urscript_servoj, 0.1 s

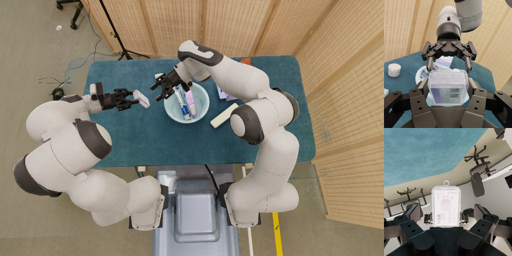R joints -1 33 27 -101 59 108 30, 491 185 234, -45 82 -35, -88 -33 35, 85. L joints 24 9 9 -135 -70 89 80, 468 273 252, 27 -94 -21, -88 -33 34, 57. Camera 17 3 1126, 31 0 -95, -3 -100 -1
servoj([-0.0215, 0.5768, 0.4738, -1.7701, 1.0261, 1.8804, 0.5220]) # right
rq_move(1) # right
servoj([0.4258, 0.1487, 0.1505, -2.3479, -1.2190, 1.5456, 1.3919]) # left
rq_move(85) # left

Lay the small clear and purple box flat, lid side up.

servoj([-0.0012, 0.5867, 0.4781, -1.7747, 1.0392, 1.9036, 0.5206]) # right
servoj([0.4276, 0.1481, 0.1470, -2.3519, -1.2196, 1.5486, 1.3892]) # left
rq_move(204) # left
